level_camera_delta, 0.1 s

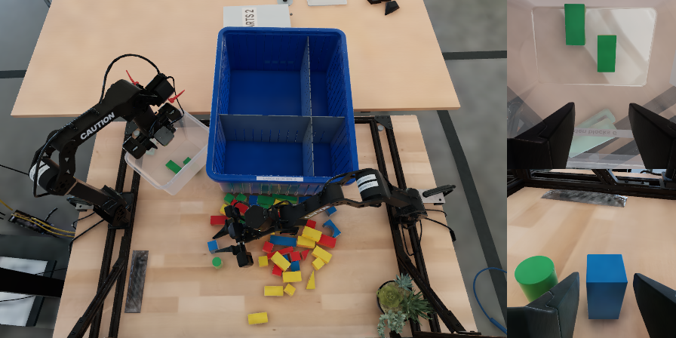R -117 986 208, -89 38 -25, -27 0 96, 37. L -300 862 501, 3 100 4, -62 5 -78, 39. Camera 1037, -1 91 42, 100 1 0

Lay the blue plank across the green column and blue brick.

R500489500500500501499 L500500500500500500499
